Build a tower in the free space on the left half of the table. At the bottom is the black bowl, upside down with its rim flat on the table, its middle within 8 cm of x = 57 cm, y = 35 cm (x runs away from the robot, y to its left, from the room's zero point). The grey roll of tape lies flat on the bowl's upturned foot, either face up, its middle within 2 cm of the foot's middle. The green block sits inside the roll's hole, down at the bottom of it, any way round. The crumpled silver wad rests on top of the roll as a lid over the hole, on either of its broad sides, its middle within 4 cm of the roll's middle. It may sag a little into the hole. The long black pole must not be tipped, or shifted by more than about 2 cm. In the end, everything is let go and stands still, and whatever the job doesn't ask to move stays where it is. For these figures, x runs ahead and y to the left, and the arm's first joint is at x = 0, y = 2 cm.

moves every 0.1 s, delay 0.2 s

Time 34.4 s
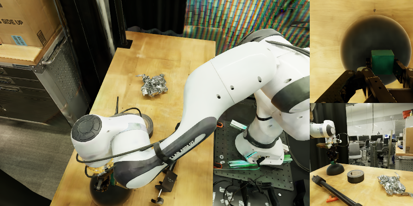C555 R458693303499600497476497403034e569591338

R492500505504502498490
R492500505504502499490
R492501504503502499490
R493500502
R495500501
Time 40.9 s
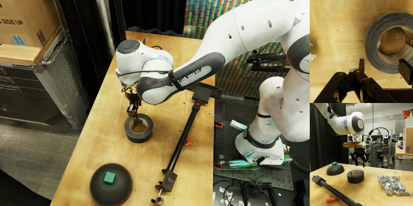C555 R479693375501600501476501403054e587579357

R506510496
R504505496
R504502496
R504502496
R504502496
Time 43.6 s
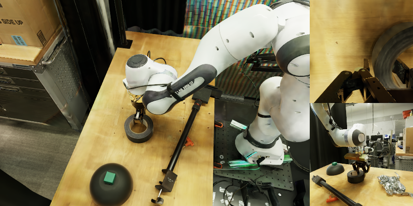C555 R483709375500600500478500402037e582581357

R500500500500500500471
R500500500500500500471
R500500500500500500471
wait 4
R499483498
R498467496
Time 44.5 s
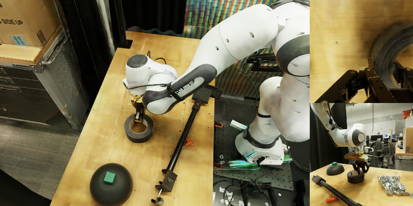C555 R482709375500600500478500402029e583581357

R492448482
R487433471
R479430455
R475435445
R471450437503501499490
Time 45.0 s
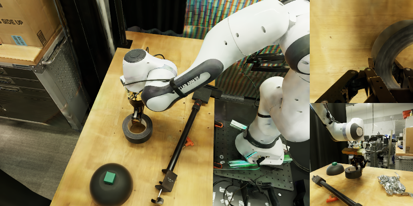C555 R480698369499600498479498402028e587580357

R469463434503501498490
R466476433504501498490
R463485433504502497490
R461493437504502497490
R460498440504502498490
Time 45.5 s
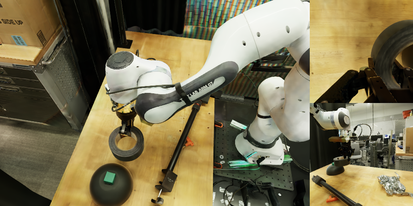C555 R472682343498600497480497402028e588579353

R463500449504502498490
R467500457504502498490
R473500471504502498490
R478499481504502498490
R484498492504502499490
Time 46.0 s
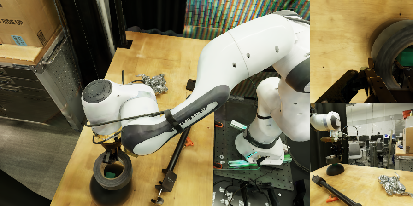C555 R463682319499600497480497402028e578584346

R489496499504502499490
R492495503504502499490
R494495504503502499490
R495495504503502499490
R496496504503502499490
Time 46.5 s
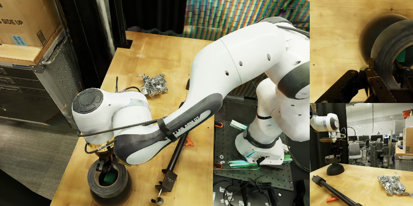C555 R459683315499600497480497402028e574587344

R496497504503501499490
R496498503
R497500501
hold
hold
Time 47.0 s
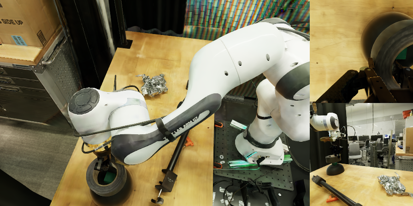C555 R458681316500600500479500402028e573587344

hold
hold
R502499501
R502499501
R502499500
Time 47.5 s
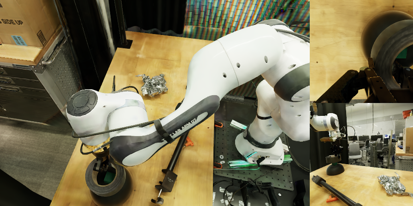C555 R458682316500600500479500402028e572588343

R502499500
R502499500
R502499500
R502499500
R502499500
R502499500
R502499500
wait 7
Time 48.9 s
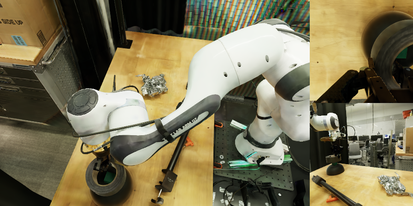C555 R458681316500600500479500402028e572587343

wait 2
R496511499
R492523499
R492528499
R490531499
R492525499
R494518499
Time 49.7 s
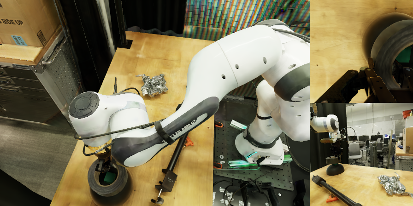C555 R459685316501600501479501402028e572588343

R495511499
R495508499
R495507499
R495507499
R495507499499500501518
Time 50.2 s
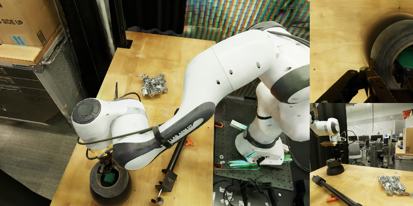C555 R459690316501600501478501402028e570589343

R496507499499500501518
R496507499499500501518
R496507499499500501512
R496507499
R497507499
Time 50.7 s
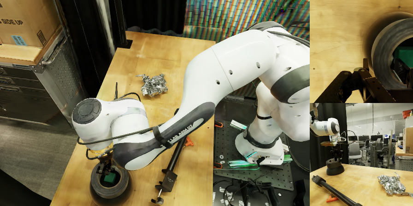C555 R459690316501600501478501402044e570589343

R498506499
R498505499
R498504499
R498502499
hold
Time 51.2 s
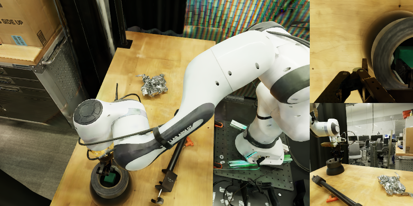C555 R458692316500600501478501402046e570589343

hold
R499499499
R499499499
R499499499
hold
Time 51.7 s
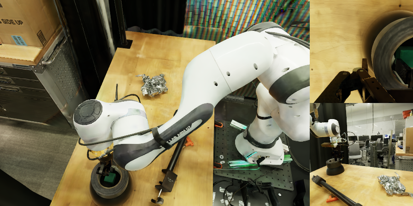C555 R458692316500600500478500402046e570589343

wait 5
R500480501
R500461501500501500500
R507446522501504499500
R515438543501507499500
R524448568501510499500
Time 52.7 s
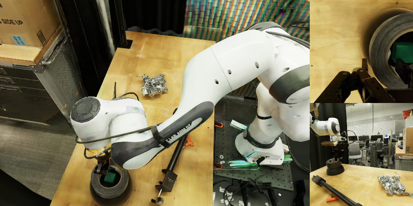C555 R456688316499600500478500402046e570589344

R530462585501512499500
R535479592501512499500
R539491593501512498500
R540497591501512498506
R540499588501512499506
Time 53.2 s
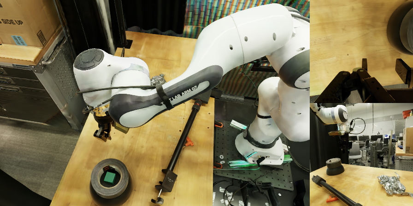C555 R459671341499600500466499406046e578583351

R539500587500512499508
R538500586500512500500
R536501586501512500507
R534502586501512501500
R532505585501511501506
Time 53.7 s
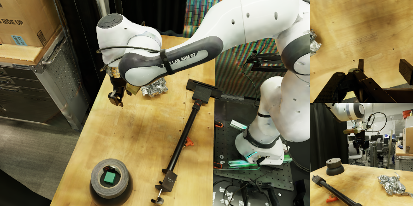C555 R469671376501600500451500413056e585580358

R531508585501511501500
R530514584500511501500
R528521583500512501500
R524534575500511500500
R520546569500510500500
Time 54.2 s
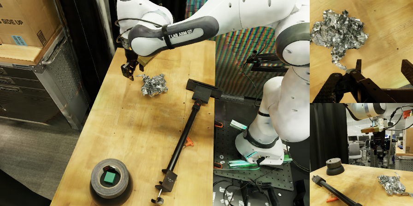C555 R478673410500600500439500421062e586580364

R512554548500508500500
R507557531501506500500
R503548514501504500500
R502536504
R502519500
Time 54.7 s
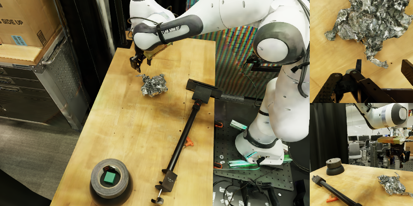C555 R484689432500600500430500428062e580584369

R502507499
R503500499
R503498498
R503499498
R503499498
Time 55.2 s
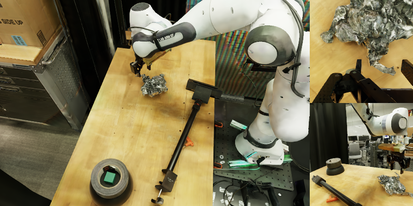C555 R483696433501600500429501429062e576586370

R504499498
R504499498
R504498498
R503498498
R501498498
hold
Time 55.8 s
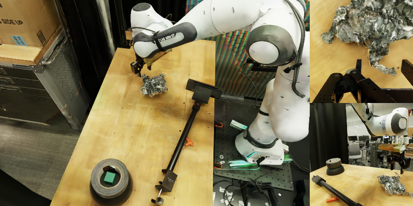C555 R484696433500600500429500429062e576586370

hold
hold
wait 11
R497513503
R495525504
R496535504
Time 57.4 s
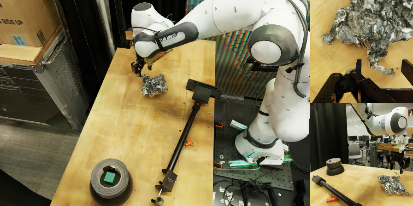C555 R484696433500600500429500429062e577585370

R497540503
R499534501
R500526500
R503514497
R505506495
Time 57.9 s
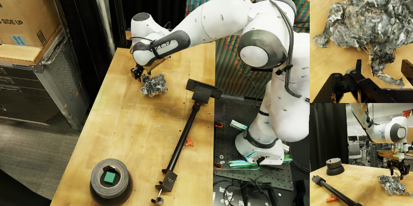C555 R483707434500600501429501430062e571589371

R504501494499499501460
R503499494499499501460
R502497494499499501460
R502497494499499501460
R502497494499499501460
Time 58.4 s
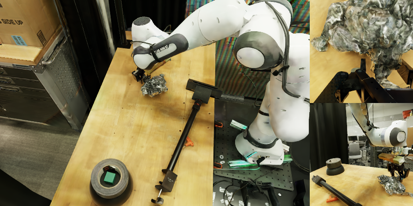C555 R484710434501600502429502430045e570590371

R502497495499499501469
R502497495499499501469
R502497496499500500469
R502498497
R502499499
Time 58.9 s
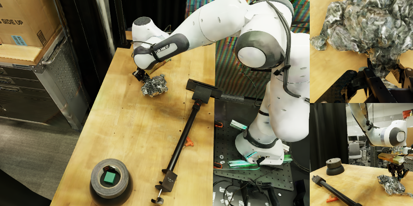C555 R484710433500600501429501430031e571589371

hold
R501499502
R500481499
R498463496
R492445477
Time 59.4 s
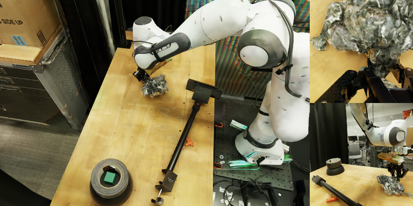C555 R485710432500600500429500430030e572588371

R487433460
R480435441
R477443429
R475456424
R475466423501501497490
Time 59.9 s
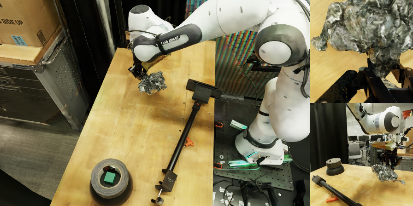C555 R480691421498600499430498429030e580583367

R474473424502501497490
R474477424502502497490
R473481424502502497490
R472483424502502497490
R470486424502502497490
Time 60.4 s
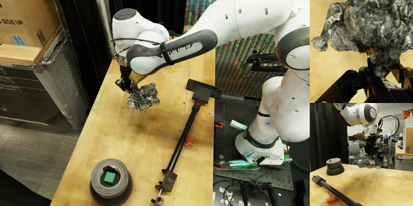C555 R471678389498600498430497428030e585580360

R469489424503502497490
R466493424503502497490
R464497423503502497490
R462501423503502497490
R461504422503502497490
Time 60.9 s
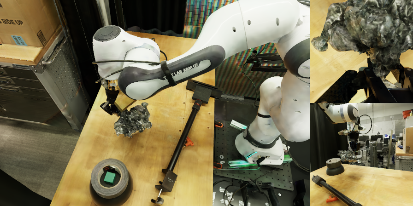C555 R463672356497600498431496428030e583581355

R461506424503503497490
R461508426503503497490
R464510436504502497490
R467511445504502497490
R473513461504502497490
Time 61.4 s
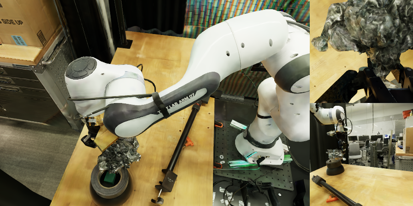C555 R454671325498600497430496428030e574586347

R477513474503502498490
R483511487503502498490
R488508496503502498490
R492506499503502498490
R494505500503502498490
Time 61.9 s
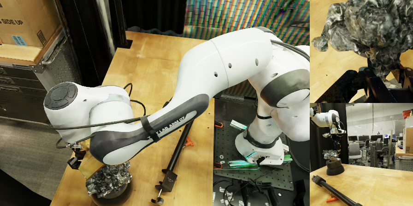C555 R448674311498600497430497428030e565592342

R496505500503502498490
R495505500503501498490
R496504499
R497502499
hold
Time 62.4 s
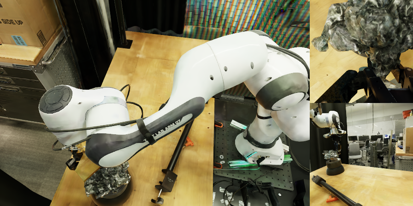C555 R447675311500600499429500429030e563594341

hold
R501498502
R502499502
R502499501
R502500500
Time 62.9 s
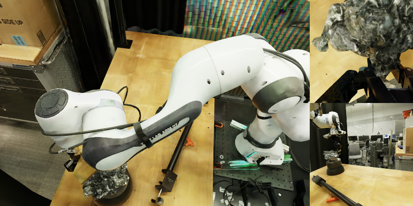C555 R445675311500600501429501430030e562595340

R502500500
R502500500
R502500500
R502500500
R502500500
R502500500
R502500500
R502500500
R502500500
R502500500
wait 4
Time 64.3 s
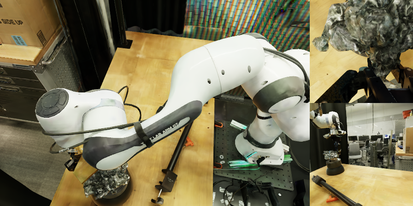C555 R446675311501600501429501430030e562595341

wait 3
R497507499
R495515498
R495516499
R496514499
R496511498
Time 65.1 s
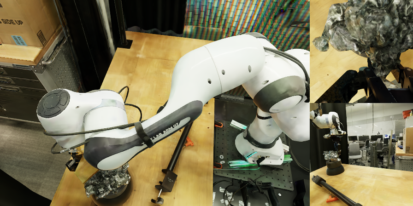C555 R447676312501600501429501429030e562595341

R496509498
R495507498
R495507498
R495505498500501501532
R495504498500501501532
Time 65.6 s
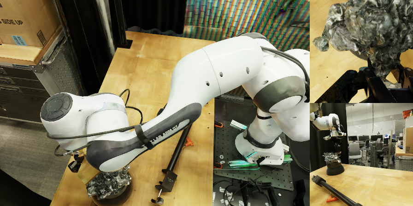C555 R447679312501600501429501429030e562595341

R495504498500501501532
R495503499500501501525
R495503499500501501515
R496504499500501501506
R497503499
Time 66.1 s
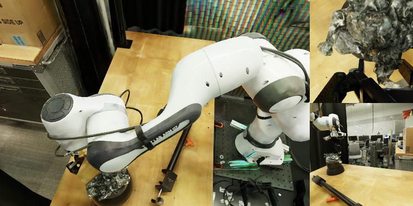C555 R447680311501600501429501429059e562595340

R498503500
R499501500
hold
hold
hold
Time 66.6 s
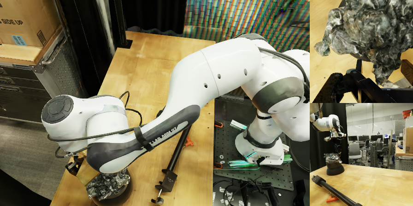C555 R446681311500600501429500430061e562596340

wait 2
R500484500
R501470500
R502454502
R506443505
R508443511
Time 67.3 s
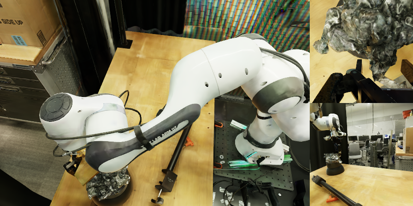C555 R445678311499600500429499430061e562595340

R509448516
R508462518
R508474517
R506487513500498497500
R506494509500498497500
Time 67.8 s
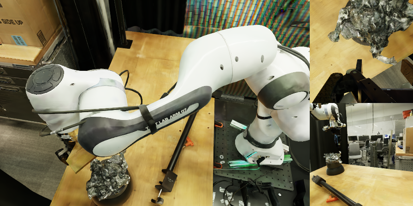C555 R446659313498600500428498431061e565593342

R505498506500497497500
R505499504500497497500
R505498503500497498500
R504498503500497498500
R503498503
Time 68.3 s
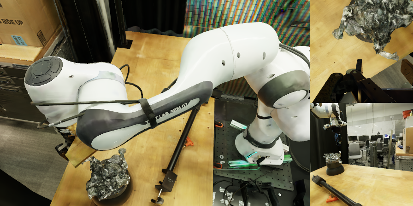C555 R446657315499600500428499431061e565593342

R502498503
hold
hold
R500501498
R500501497
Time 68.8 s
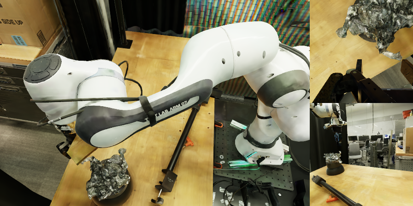C555 R447657317500600501429500429061e565593343

R500501497
R500501498
R500501498
hold
hold
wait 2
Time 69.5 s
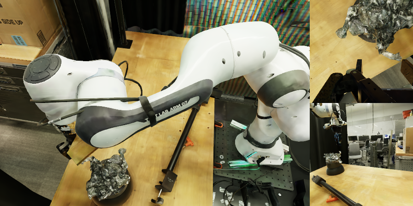C555 R447656316500600500430500429061e565593343

hold
hold
hold
hold
hold
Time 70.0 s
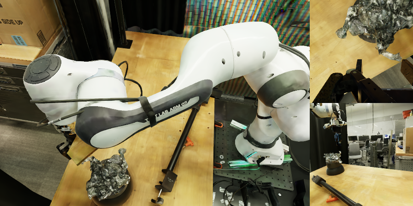C555 R447657316500600500430500429061e565593343

hold
hold
hold
hold
hold
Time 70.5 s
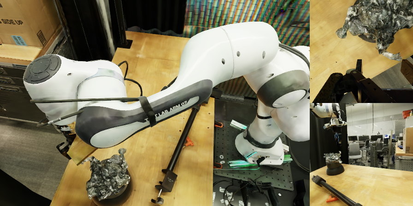C555 R447657316500600500430500429061e565593343

done
